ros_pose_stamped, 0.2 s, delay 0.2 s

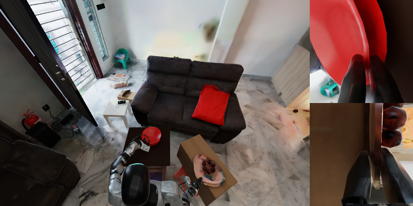R 101 -413 724, 61 -78 -12, 7 -10 99, 11. L 405 -9 801, 53 -48 -70, -55 43 -71, 7. Camera -117 -65 1808, 70 -4 -71, -8 -100 -2
right_pose: {position: {x: 0.1008, y: -0.4125, z: 0.7243}, orientation: {x: 0.708, y: 0.241, z: 0.218, w: 0.627}}
right_gripper: {position: 0.0113}
left_pose: {position: {x: 0.4052, y: -0.0087, z: 0.8011}, orientation: {x: -0.397, y: 0.832, z: -0.357, w: 0.149}}
left_gripper: {position: 0.0066}

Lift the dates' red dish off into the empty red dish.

right_pose: {position: {x: 0.0998, y: -0.4136, z: 0.7233}, orientation: {x: 0.709, y: 0.238, z: 0.217, w: 0.627}}
right_gripper: {position: 0.0000}
left_pose: {position: {x: 0.4044, y: -0.0075, z: 0.7977}, orientation: {x: -0.395, y: 0.836, z: -0.350, w: 0.152}}
left_gripper: {position: 0.0000}
